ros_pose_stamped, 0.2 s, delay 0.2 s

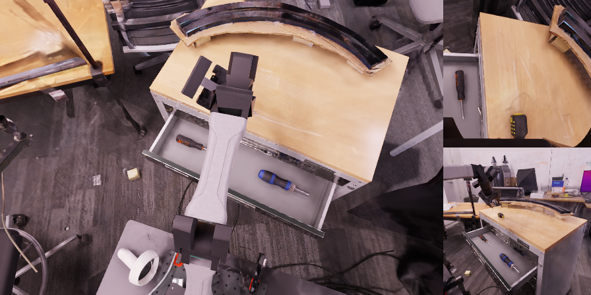R 523 158 101, 42 51 -75, 90 -12 43, 52. Camera 168 -5 770, 30 17 -94, 44 -90 -2
pose: {position: {x: 0.5227, y: 0.1578, z: 0.1007}, orientation: {x: -0.658, y: -0.664, z: -0.353, w: 0.030}}
gripper: {position: 0.0523}

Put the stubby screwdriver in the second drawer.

pose: {position: {x: 0.5340, y: 0.1463, z: 0.0884}, orientation: {x: -0.664, y: -0.665, z: -0.338, w: 0.052}}
gripper: {position: 0.0522}
